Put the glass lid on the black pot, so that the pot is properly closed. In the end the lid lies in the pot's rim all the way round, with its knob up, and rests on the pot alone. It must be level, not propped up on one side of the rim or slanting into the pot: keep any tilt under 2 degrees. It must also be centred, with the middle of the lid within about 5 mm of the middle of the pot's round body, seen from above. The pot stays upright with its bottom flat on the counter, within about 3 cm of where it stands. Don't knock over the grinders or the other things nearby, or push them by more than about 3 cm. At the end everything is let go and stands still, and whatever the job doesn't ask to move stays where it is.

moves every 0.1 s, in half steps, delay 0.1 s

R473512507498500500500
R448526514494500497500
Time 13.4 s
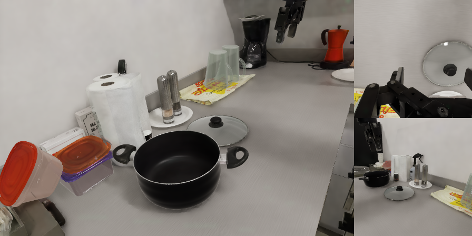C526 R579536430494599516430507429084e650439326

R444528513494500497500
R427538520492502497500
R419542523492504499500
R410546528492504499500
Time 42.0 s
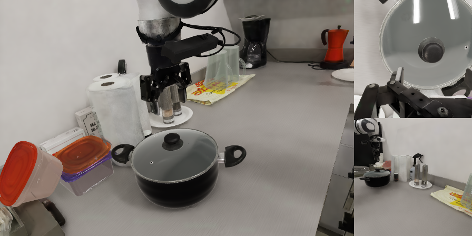C526 R488557379498600502428500431084e598455343

R516476470492496497500
R508502471492496497500
R503508472492496497500
R499504474492496497500
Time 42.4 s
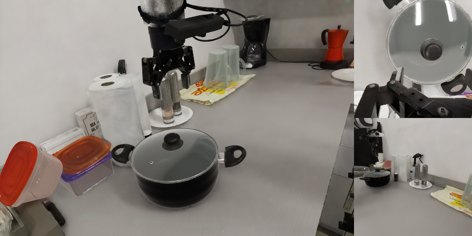C526 R491551378499600502428501431084e602452341

R497500477492496499500
R494498481494496499500
R495496491
R496496498
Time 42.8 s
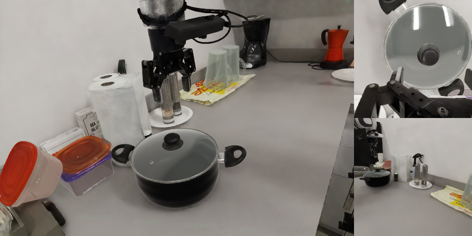C526 R491551375500600500429500430084e602452341

R496496502
R496496503
R497498506
R498500504
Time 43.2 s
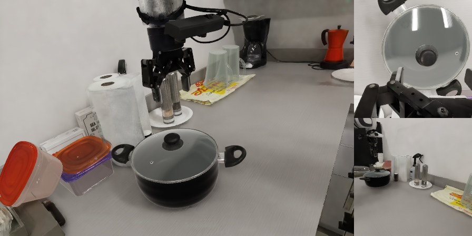C526 R491551374500600499430499429084e602452341

R498504504
R498504502
R498504500
hold
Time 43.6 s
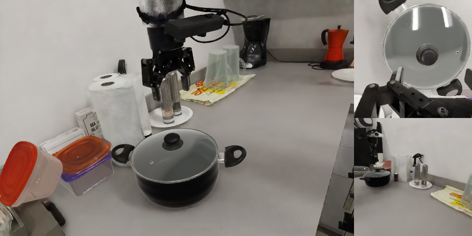C526 R491551375500600499430499429084e602452341

hold
hold
hold
hold
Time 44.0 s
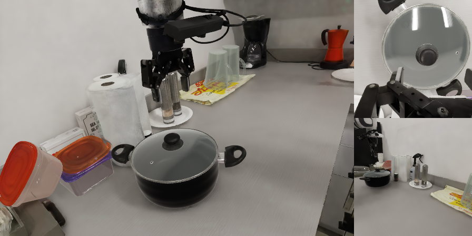C526 R491551375500600499430499429084e602453341

hold
hold
hold
hold
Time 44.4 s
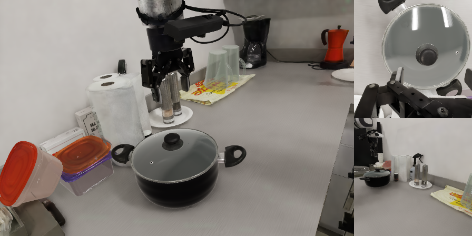C526 R491551375500600499430499429084e602453341

hold
hold
hold
hold
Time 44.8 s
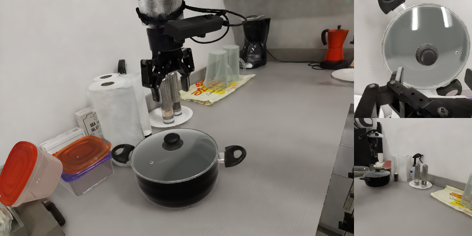C526 R491551375500600499430499429084e602453341

done
